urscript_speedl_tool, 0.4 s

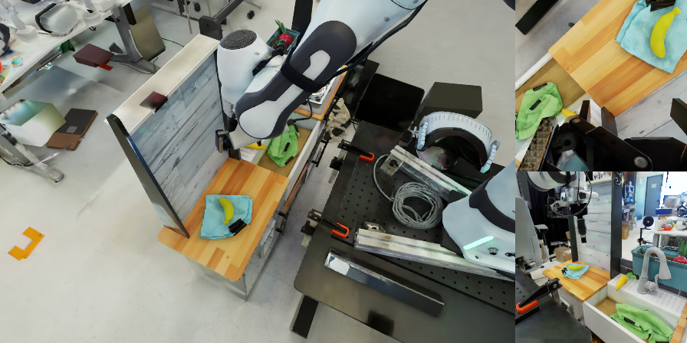R -37 640 509, 0 100 3, -90 1 -43, 85. Camera 854, 0 83 56, 100 0 0

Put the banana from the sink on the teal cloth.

speedl(in_tool([-0.093, -0.207, -0.166, 0.05, -0.02, -0.60]), a=5)
rq_move(1)
